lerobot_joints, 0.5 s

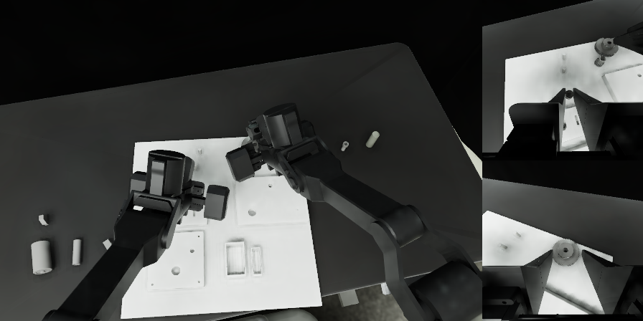R joints 14 121 79 -4 0 0, 530 -119 59, 68 17 -71, 24 -97 0, 47. L joints -24 115 73 -8 0 0, 466 49 58, 59 -25 -77, -39 -92 0, 10. Camera 154 7 758, 44 -10 -89, -21 -98 0
{"right_j1.pos": 13.9, "right_j2.pos": 120.6, "right_j3.pos": 79.1, "right_j4.pos": -3.6, "right_j5.pos": 0.1, "right_j6.pos": 0.1, "right_grip.pos": 55, "left_j1.pos": -23.6, "left_j2.pos": 114.8, "left_j3.pos": 73.2, "left_j4.pos": -8.4, "left_j5.pos": -0.4, "left_j6.pos": 0.0, "left_grip.pos": 11}

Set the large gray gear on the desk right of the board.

{"right_j1.pos": 13.9, "right_j2.pos": 120.6, "right_j3.pos": 79.1, "right_j4.pos": -3.6, "right_j5.pos": 0.1, "right_j6.pos": 0.1, "right_grip.pos": 55, "left_j1.pos": -8.6, "left_j2.pos": 107.6, "left_j3.pos": 64.8, "left_j4.pos": -7.1, "left_j5.pos": -0.7, "left_j6.pos": -0.1, "left_grip.pos": 0}
